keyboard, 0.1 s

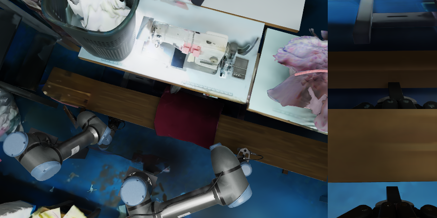R 492 1744 22, 14 96 23, 95 -7 -29, 0. L -348 2013 388, 23 56 79, 96 0 -27, 0. Camera 2155, 0 98 20, 100 0 0

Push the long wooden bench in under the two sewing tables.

L> a1
